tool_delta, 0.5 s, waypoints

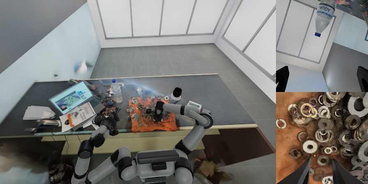R 148 933 471, 0 100 -1, 35 1 94, 29. L -205 618 361, -7 35 93, -92 33 -19, 89. Camera 950, -2 76 65, 100 3 0

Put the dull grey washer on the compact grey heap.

R499503508498500498501
